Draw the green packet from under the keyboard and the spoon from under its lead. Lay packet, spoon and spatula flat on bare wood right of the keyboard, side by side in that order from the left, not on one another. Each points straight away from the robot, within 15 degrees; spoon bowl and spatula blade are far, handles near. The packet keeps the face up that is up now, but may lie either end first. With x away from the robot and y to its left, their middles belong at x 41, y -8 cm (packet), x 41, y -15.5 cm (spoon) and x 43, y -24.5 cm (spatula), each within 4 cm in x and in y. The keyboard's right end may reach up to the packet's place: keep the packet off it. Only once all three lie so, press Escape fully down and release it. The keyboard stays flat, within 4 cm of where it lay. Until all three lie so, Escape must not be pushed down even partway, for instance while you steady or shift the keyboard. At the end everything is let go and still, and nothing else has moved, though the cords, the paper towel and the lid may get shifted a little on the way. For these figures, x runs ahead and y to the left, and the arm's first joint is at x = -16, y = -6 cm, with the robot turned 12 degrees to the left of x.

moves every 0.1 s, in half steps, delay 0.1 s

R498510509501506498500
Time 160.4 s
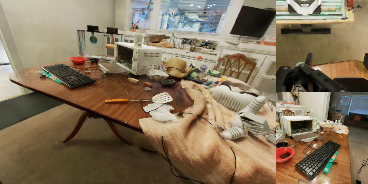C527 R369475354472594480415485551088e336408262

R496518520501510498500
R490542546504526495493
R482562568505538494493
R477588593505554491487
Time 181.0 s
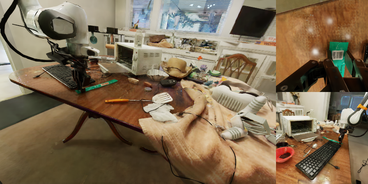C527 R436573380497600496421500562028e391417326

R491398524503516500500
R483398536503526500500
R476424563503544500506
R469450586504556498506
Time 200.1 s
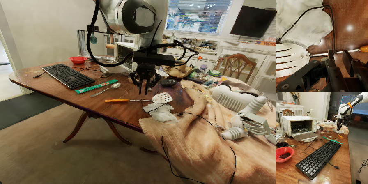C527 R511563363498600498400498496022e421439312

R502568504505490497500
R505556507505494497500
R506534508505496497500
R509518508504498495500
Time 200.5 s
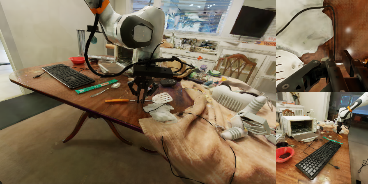C527 R509573362497600499401497490022e423444312

R513508506505500494500
R513504506504500495500
R512506505504500495500
R510506506
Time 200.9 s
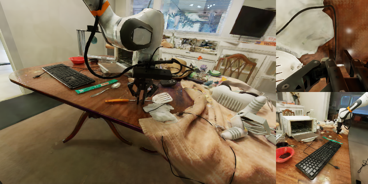C527 R509574362498600499401498490022e424444312

R509506505
R506506502
R503504500
R502504501
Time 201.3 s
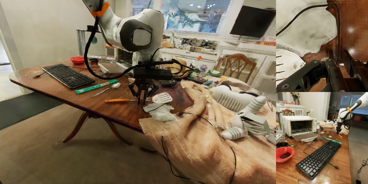C527 R510574363499600500401499490022e424445312

hold
hold
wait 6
R500504500500500500478
R500504500500500500478
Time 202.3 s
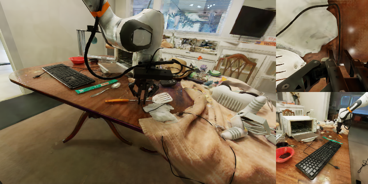C527 R511574363500600501401500490020e424445312

R497504500500500500480
R494504498499500502490
R494502498
R493502496
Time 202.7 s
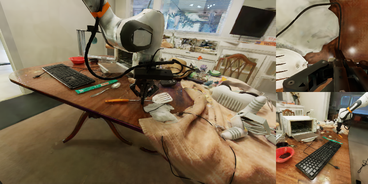C527 R511574363500600501401501490001e424445312

R493502496
R493502496
R493502496
R493502496
R493502496
R496490502
R498476506
R508450515500500500498
R518424525
R543414533499500489498
R563412537500500482498
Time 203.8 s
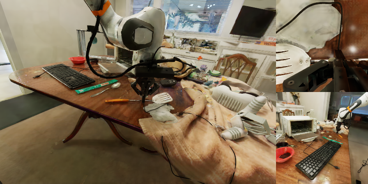C527 R513571365502600502401502489002e424445312

R587424539500500469498
R608436539501502459498
R626452533500504453498
R635468529501504452498
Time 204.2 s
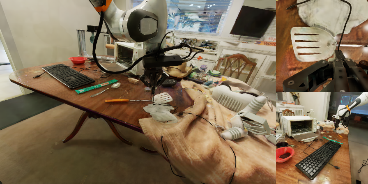C527 R526563371516599504402517488002e424446315

R638480522503506453498
R638486516505506457498
R622496514504506464498
R606504513503504471498
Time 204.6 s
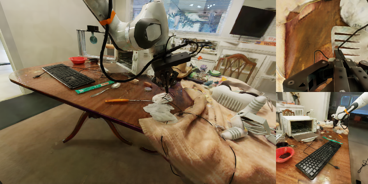C527 R543562373537593505408537488002e426454319

R581508516503504481498
R562508516503504487498
R545496515502504491498
R534484510501504493498
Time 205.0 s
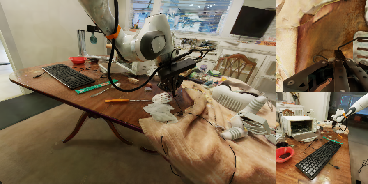C527 R552567374544590506411544489002e428464321

R526474506500504494498
R522470505500504494498
R517468504
R514470502
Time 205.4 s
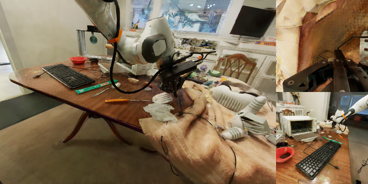C527 R554568375545589506412546489002e429468321

R510476501
R504486498
R498492496
R495498496
